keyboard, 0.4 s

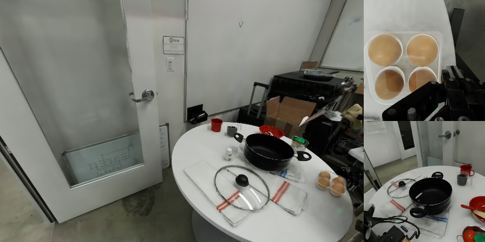R 758 549 431, 0 100 0, 71 0 -71, 0. Camera 602, 1 47 88, 100 -2 0

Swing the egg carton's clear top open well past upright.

> x1
